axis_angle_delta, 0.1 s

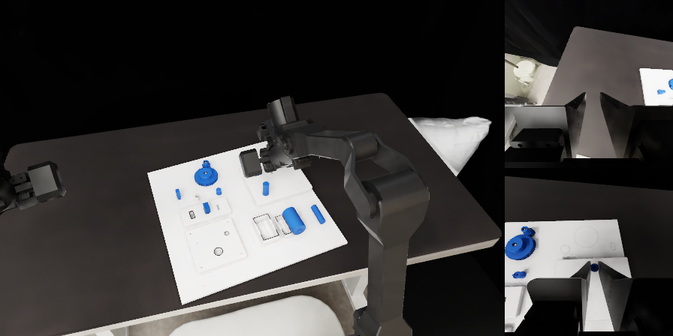R 488 -201 64, 60 6 -80, 9 -100 0, 9. L 370 318 201, 58 12 -81, 21 -98 1, 22. Camera -122 -4 708, 67 -16 -72, -23 -97 0

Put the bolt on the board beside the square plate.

right position: -0.1 0.2 0.0; rotation: 0.16 -0.18 0.97 0.2; gripper: 0.2
left position: 0.0 0.0 0.0; rotation: 0.73 0.33 0.59 0.1; gripper: 2.2
